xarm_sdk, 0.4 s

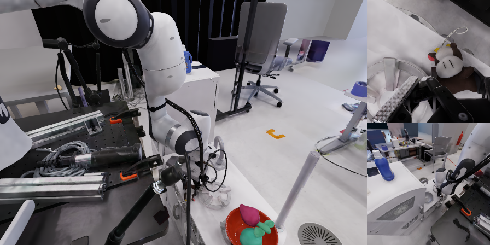R 507 -3 18, -14 -14 -98, -58 81 -4, 51. Camera 301 -487 701, 29 78 -55, 94 -34 0
arm.set_servo_cartesian([506.7, -3.2, 17.5, -177.8, -11.2, -145.0])
arm.set_gripper_position(491)

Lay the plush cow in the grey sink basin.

arm.set_servo_cartesian([505.4, -1.0, 26.9, -178.3, -11.3, -144.2])
arm.set_gripper_position(99)
